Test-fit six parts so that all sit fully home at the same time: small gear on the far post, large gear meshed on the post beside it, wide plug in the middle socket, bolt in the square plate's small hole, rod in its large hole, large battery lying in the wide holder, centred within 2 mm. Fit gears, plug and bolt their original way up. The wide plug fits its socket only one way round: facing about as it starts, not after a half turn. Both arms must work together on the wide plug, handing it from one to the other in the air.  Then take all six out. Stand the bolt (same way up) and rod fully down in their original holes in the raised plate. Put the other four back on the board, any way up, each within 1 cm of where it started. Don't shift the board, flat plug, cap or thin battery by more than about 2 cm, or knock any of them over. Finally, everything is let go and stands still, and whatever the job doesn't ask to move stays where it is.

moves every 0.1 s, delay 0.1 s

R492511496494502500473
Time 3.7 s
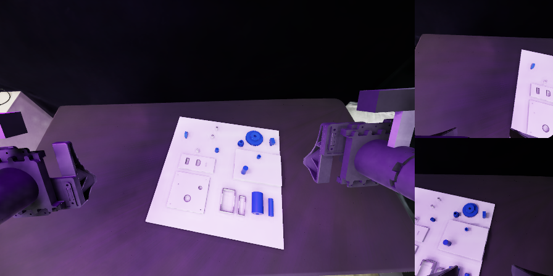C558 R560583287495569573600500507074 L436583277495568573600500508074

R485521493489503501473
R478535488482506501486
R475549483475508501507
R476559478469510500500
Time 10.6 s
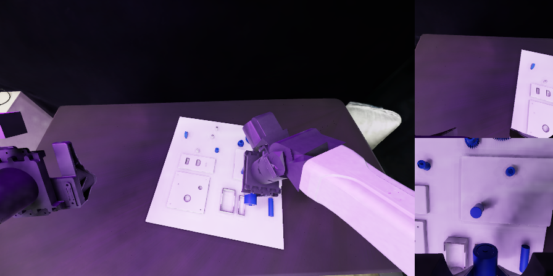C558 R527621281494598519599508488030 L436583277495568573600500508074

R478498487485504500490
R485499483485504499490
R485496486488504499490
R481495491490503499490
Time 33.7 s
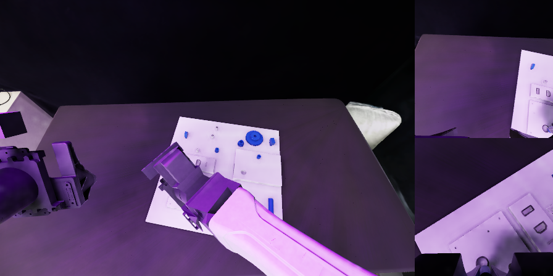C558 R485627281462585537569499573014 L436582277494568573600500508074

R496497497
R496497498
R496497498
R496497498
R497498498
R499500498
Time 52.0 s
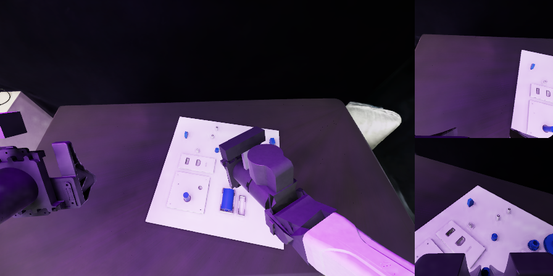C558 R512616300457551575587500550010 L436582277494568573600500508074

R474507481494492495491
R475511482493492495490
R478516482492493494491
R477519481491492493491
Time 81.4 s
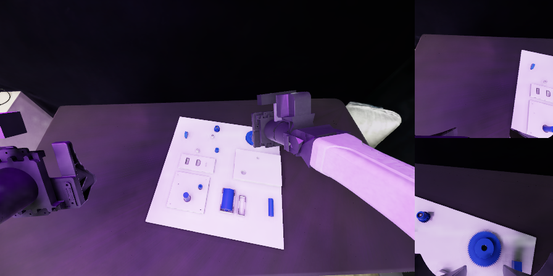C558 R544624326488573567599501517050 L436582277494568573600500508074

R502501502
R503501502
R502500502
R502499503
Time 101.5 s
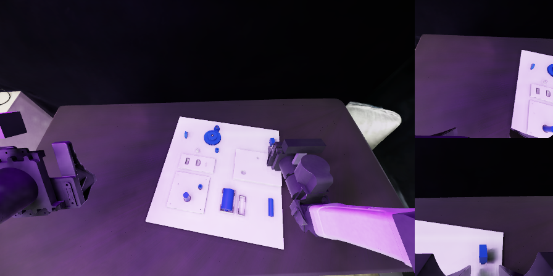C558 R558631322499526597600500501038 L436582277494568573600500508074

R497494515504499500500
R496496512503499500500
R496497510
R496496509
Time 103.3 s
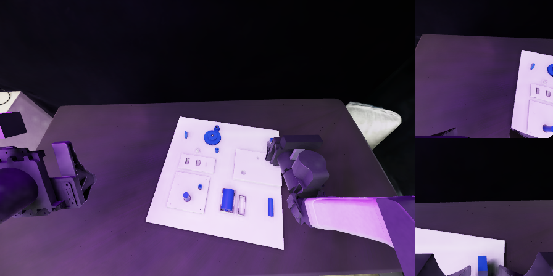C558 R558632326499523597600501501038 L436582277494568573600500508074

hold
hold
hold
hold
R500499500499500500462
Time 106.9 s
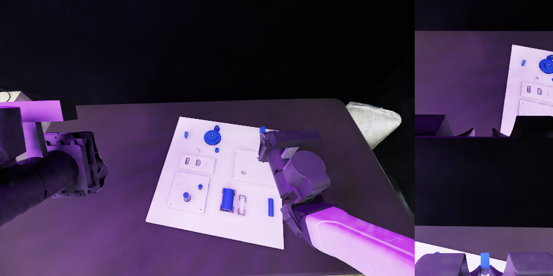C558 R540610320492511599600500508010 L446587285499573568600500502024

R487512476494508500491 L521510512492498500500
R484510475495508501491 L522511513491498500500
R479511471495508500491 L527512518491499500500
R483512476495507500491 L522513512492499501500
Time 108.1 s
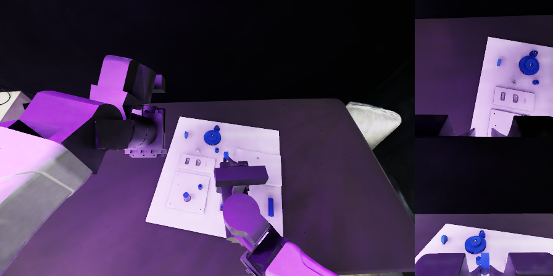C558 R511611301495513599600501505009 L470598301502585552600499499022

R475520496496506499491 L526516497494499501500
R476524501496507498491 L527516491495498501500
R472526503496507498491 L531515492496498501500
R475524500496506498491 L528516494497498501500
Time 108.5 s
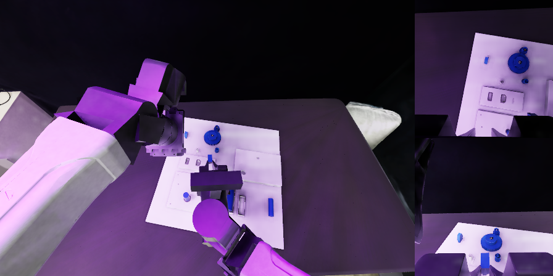C558 R500613300495513599600502505009 L480601301503587549600499497022

R488519499497505498491 L524516495497498502500
R500515500497506498491 L519513496498497502500
R505514501497506497491 L517511498499497502500
R505513501497505497491 L516510499499497501500
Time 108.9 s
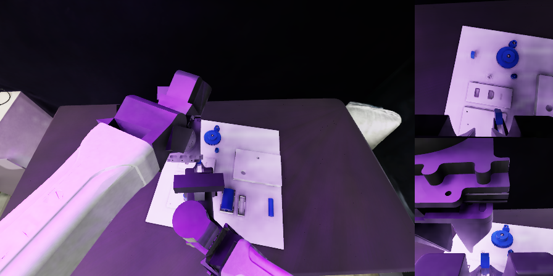C558 R494615299496513599600502504009 L488605299502588547600499497022

R504513502497505497491 L514508500
R504514501497504497491 L512507501
R503512501498503498491 L511506501
R503509500498502498491 L512507501
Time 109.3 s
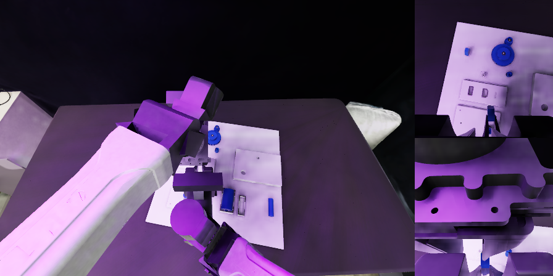C558 R495616300499515599600501501009 L491607298502589546600499498022

R501504500 L512507500
L511507501
L508505502
L505505503
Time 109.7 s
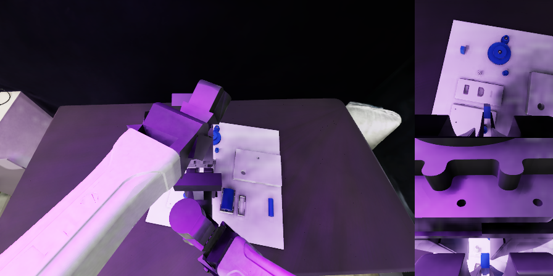C558 R496618300501516599600500500009 L494608297502589546600499498022

L504504503
L504504503
L504504503
L504504503
L503503501
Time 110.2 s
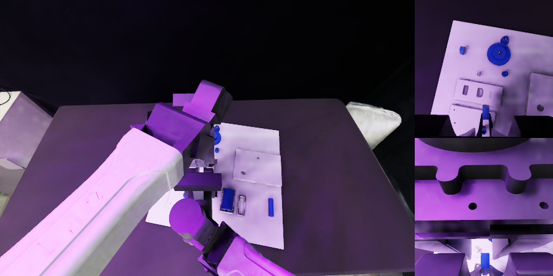C558 R496618300501516599600500499009 L494608298501589546600499499022

L502502500
hold
hold
hold
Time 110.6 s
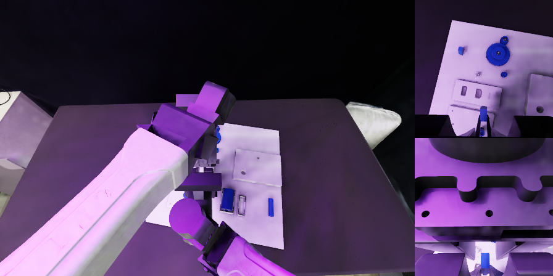C558 R496618300501516599600500499009 L495608298500588547600500499022

hold
hold
L499501499
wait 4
L499509503
L499514507
L499515508
L499516510
L500513512
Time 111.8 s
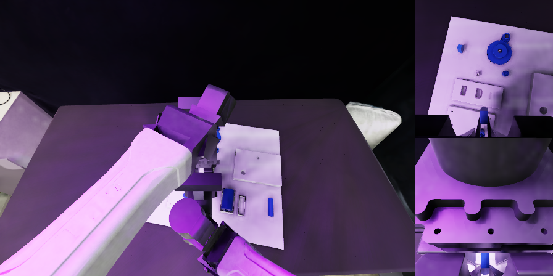C558 R496618300501516599600500499010 L495612298499590544600501500022

L501511513
L500512513
L499512512
L498513512501501498500
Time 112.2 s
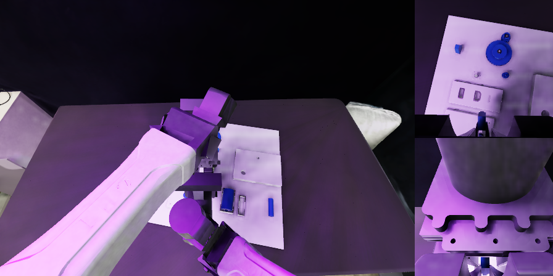C558 R496618300501516599600500499010 L496614299499589545600501500022

L497514512
L497513511
L499509509
L500505508502501498500
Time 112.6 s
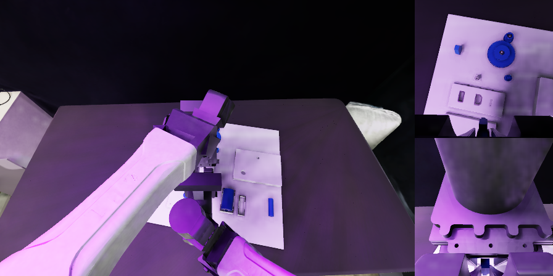C558 R496618300501516599600499500010 L495617301498590544600502500022

L501502508502501498500
L501502507502501498500
L501502507502501498500
L501502507502501498500
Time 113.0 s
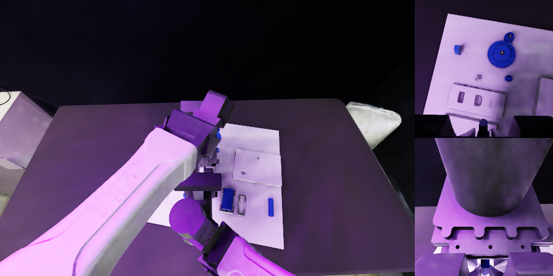C558 R496618300501516599600499500010 L495618301498590544600502500022

L500502505
L499503502
L499504498
L500504497
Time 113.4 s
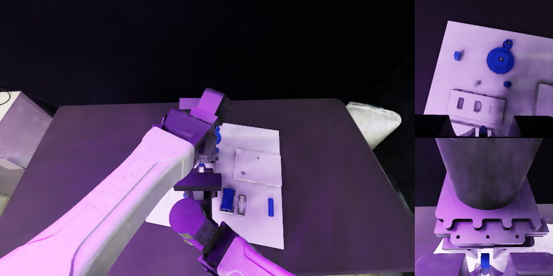C558 R496618300501516599600499500010 L495617304500588547600500500022

L500502497
hold
hold
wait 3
L500499499500500500478
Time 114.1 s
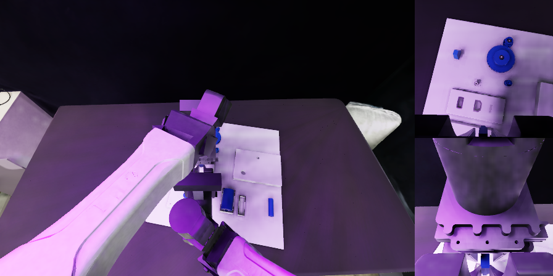C558 R496618300500516599600500500010 L495618303500589546600500500022

L500499499500500500478
L500499499500500500490
L500499499500500500491
L500499499500500500491
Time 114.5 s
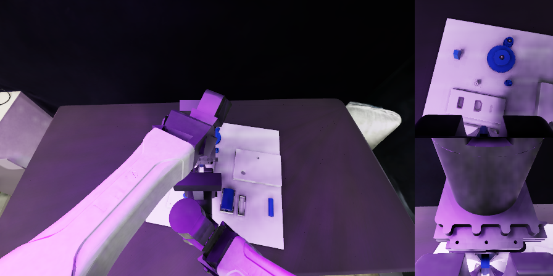C558 R496618300501516599600499500010 L495618303500589546600500500010

L500499499500500500491
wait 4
R500499500500500501519
R500499500500500501519
R500499500500500500517
hold
hold
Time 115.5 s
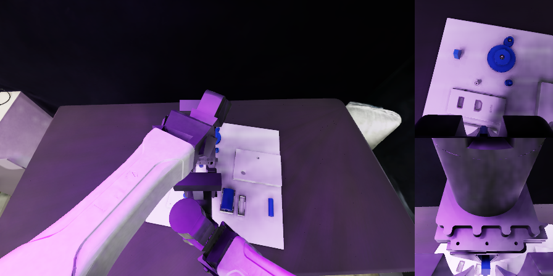C558 R495618300500516599600500500028 L495618303500589546600501500010

hold
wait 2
R501499488
R502497477
R508496473497498499500
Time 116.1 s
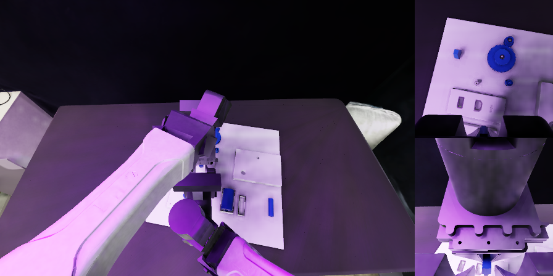C558 R494618299499516599600500501027 L495619303500589546600501499010

R518496474494496498500
R528497483490491496500 L499500505497503497491
R532503490485486494500 L497503509494507496491
R537512494481483491500 L494505514490510494491
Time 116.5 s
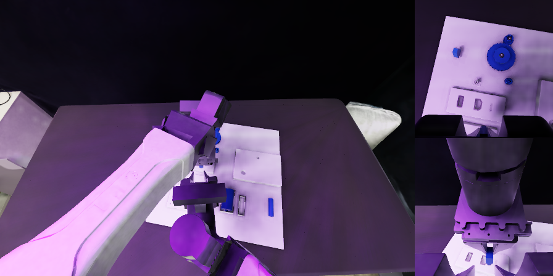C558 R495613293491518598600502509027 L495618303501590544600500498010

R538518494479480489500 L490510518488513494491
R535523489477477487500 L490516513486513496491
R532527484477476486500 L491519504486512497491
R523529481480480487500 L496516496488510499491
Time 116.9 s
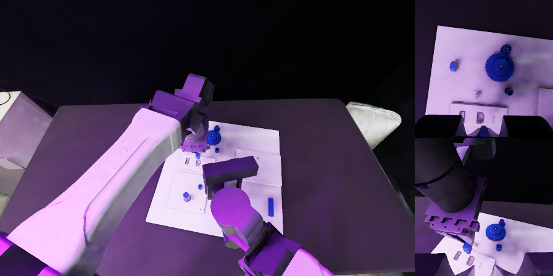C558 R506609296478530593597503522027 L492619311511592538599492490010

R519528480482482489500 L499515492491508499491
R517524481483483490500 L500513494494506500491
R519518485485485491500 L499513497496504500491
R520510489488488493500 L498515499496502501491
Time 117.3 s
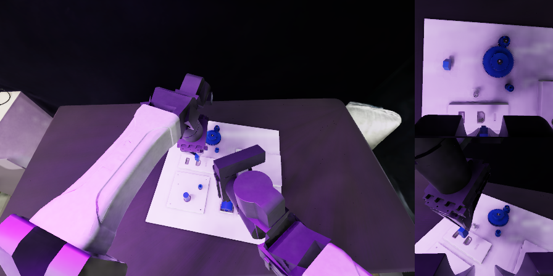C558 R510614294466545582593501537027 L492621309515594531598490484010

R512505490492490495500 L498516499496502501491
R507502491494493496500 L497518499497501501491
R505502492496495496500 L497520500497501501491
R507501494497497497500 L497521500
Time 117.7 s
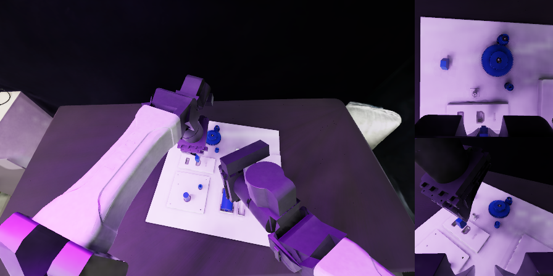C558 R513616292461552576589502545027 L492623309515595529598490483010

R508500495498499497500 L499518504
R508500496498500497500 L499515506
R507500497 L500512507
R505500498 L500511508
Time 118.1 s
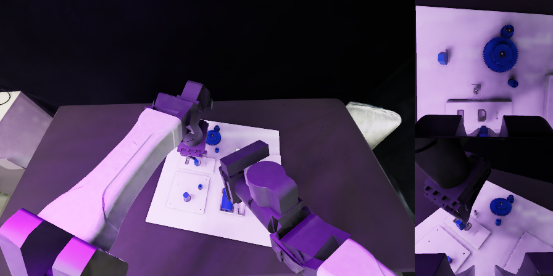C558 R513616291461554575589501546027 L492625307514595527598490483010

R504501500 L500510507
L499510507
L500510507
L499510506
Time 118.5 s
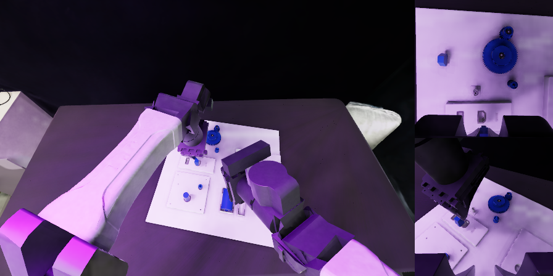C558 R515616291462555574589500546027 L492626308515595528598490483010

L499509504
L499504502
hold
L501498501
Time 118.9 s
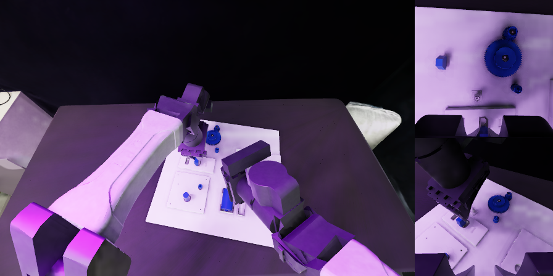C558 R515616291462555574589500546027 L492629309515595527598490483010

hold
L500498500
L500498500
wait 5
L500501500
L501504500
L501506500499500500491
L501508500
L500510500
L500510500
L500510500
L500510499
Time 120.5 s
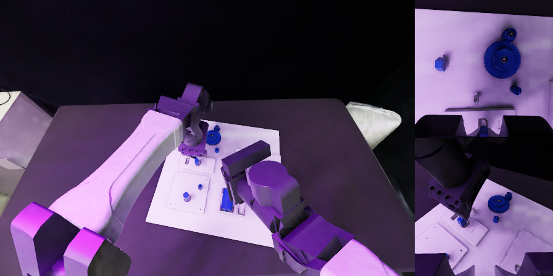C558 R515616291462555574589500546027 L492629309515595528598490483010

L500510498
L499510498
L499510497
L499509498
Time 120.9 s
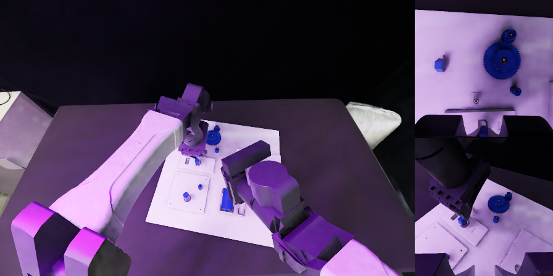C558 R515616291462555574589500546027 L492629310515595528598489483010

L500506498
L500502500
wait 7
L499502500
L498502500499499501491
L497502500
L496503501
L495503502
L496504503
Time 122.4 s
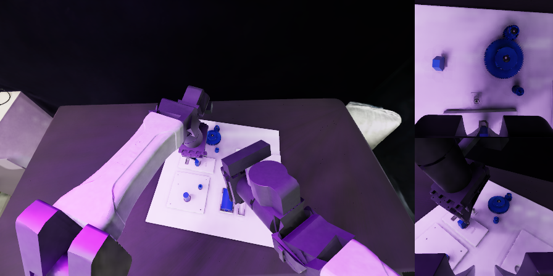C558 R515616291461555574589500546027 L492631309515595527598489483010

L496504504
L496505505500499501491
L496505504
L496506505
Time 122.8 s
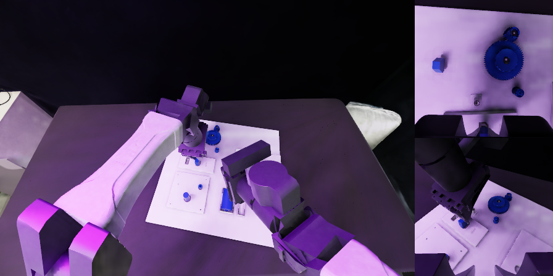C558 R515616291461555574589500546027 L492631310516595527598488483010

L496505505
L496505504
L496505502
L496505502
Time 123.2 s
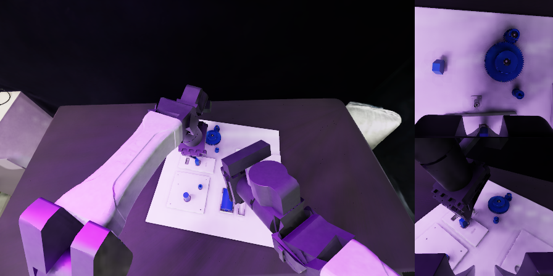C558 R515616291461555574589500546027 L492631310517595527598488483010

L496505502
L496504502
L497498501
L497498501
L497498501
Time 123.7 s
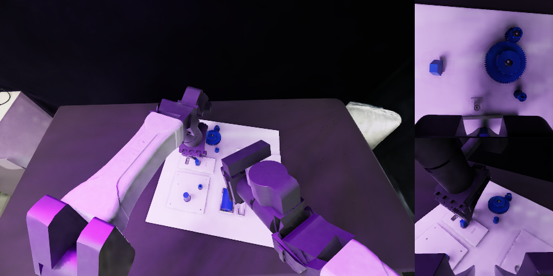C558 R515616291461555574589500546027 L492633311517595526598487483010

L497498501
L497498501
L497498501
L497498501
L497498501
L497498501
L497498501
L498498500503499502491
L498498500505499502491
L499499499506499503491
L499499499507499503491
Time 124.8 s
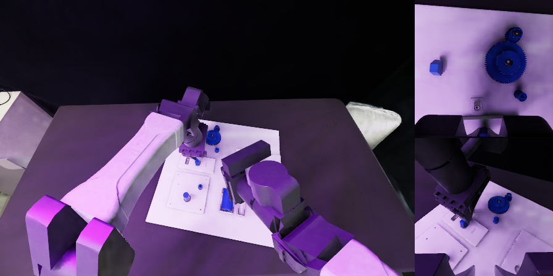C558 R515616291461555574589500546027 L492633311516595527598488483009

L499499499506499503491
L500500498506499503491
L500500498506499503491
L500500497507499503491
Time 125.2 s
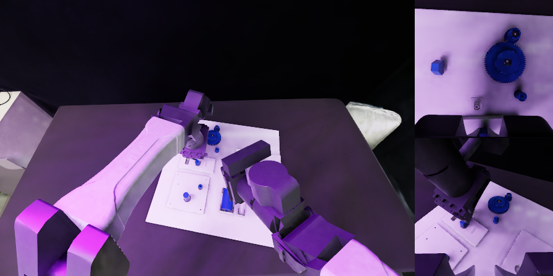C558 R515616291461555574589500546027 L492633310514594532598491482009

L501500497507499503491
L501500497506499502491
L501501496506499502491
L502501496506500502491
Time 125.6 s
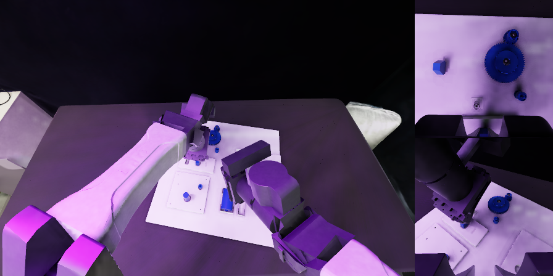C558 R515616291461555574589500546027 L492633310511592537598495482009

L502501495506500502491
L502501495505500502491
L502501495504500501491
L502501495
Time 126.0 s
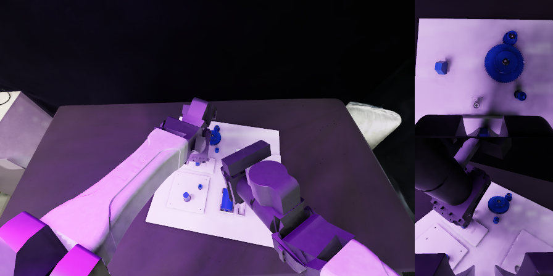C558 R515616291461555574589500546027 L492633310509590542598499482009

L502501495
L502501495
L502501495
L502501495
L502501495
L502501495
L502501495
L502501495
L502501495
L502501495
L502501495
L502497495
L502492495502500498491
L502492495502500498516
L502492495502500498516
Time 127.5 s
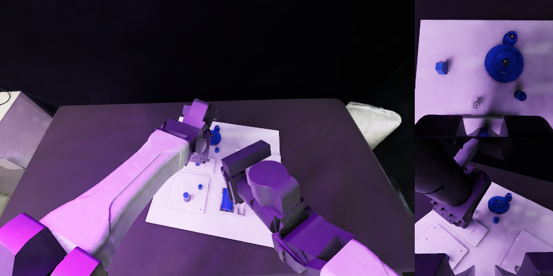C558 R515616291461555574589500546027 L492633310508590543598500482010

L502492495501500498515
L506490496501501496500
L507490496501501496500
L506490496501501497500
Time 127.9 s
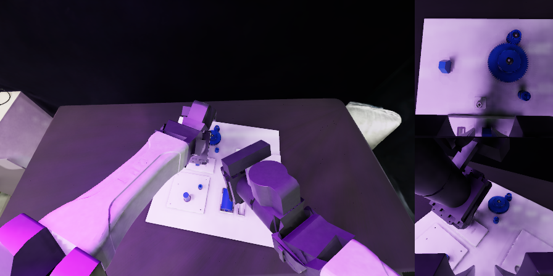C558 R515616291461555574589500546027 L491634310506589544599501483024

L506490496501501497500
L507491498501501497500
L507482500502501496500
L506475501504501496500
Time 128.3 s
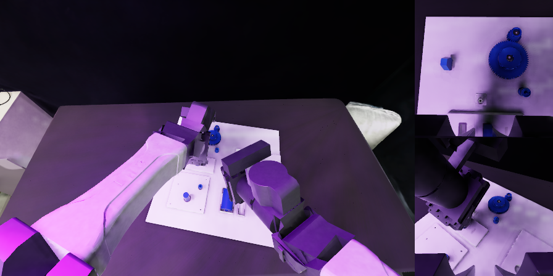C558 R515616291461555574589500546027 L491633309506589544599501483024

L504471501504501496500
L504471501504501497500
L503474498503501497500
L503478495
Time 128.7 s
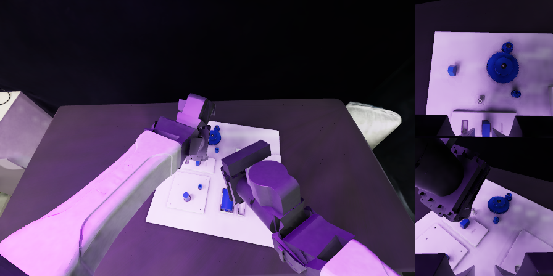C558 R515616291461555574589500546027 L491624310509586550599499483024

L491479487501499499500
L479480479500498500500
L480485480
L473487484501496500500
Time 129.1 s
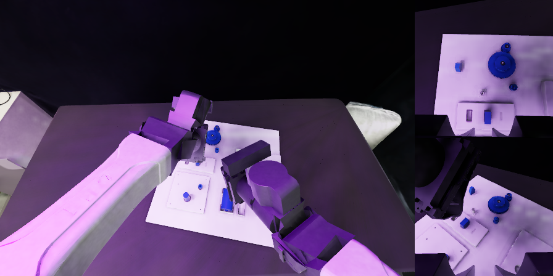C558 R515616291461555574589500546027 L489618306510585552599499483024

L467492486501495500500
L461495481501494501500
L461491485503494500500
L463486489505494500500
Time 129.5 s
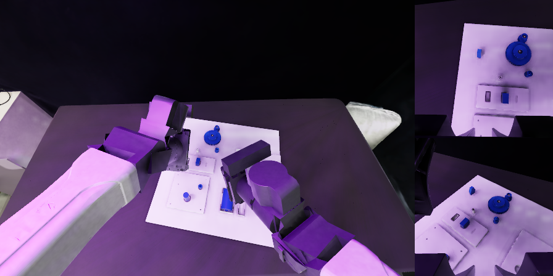C558 R515616291461555574589500546027 L478615299506586551599499490024

L465485491506495500500
L465486491506495500500
L463488489506495501500
L462489488505495501500
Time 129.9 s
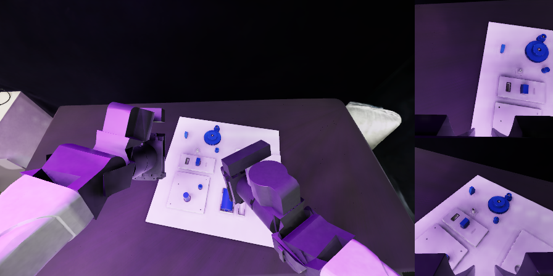C558 R515616291461555574589500546027 L465609293502584555600499497024

L463489489505495501500
L463489489505496501500
L463490488504496501500
R496501502499503500500 L463490487504496501500
